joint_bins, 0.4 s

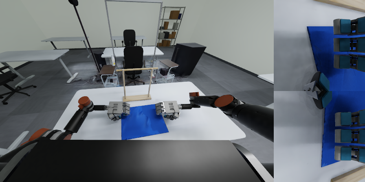R joints -35 75 125 18 -130 -93 22, 490 -248 27, 25 6 -97, -50 -85 -18, 19, tips -98 -69 134, -91 -99 128, -66 -115 124, -40 -130 120. L joints 41 85 107 48 77 79 100, 480 130 28, 25 -5 -97, 50 -85 17, 20, tips -99 70 133, -91 102 127, -64 115 124, -36 126 115. Torso joints 513. Base. Head 0 43. Camera 122 -2 707, 72 0 -70, 0 -100 0

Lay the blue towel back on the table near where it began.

139 122 123 152 128 135 123 49 128 128 128 127 126 129 127 126 129 127 126 130 142 126 125 159 135 122 107 49 128 127 129 127 130 129 127 130 130 127 130 130 128 128 128 128 128 128
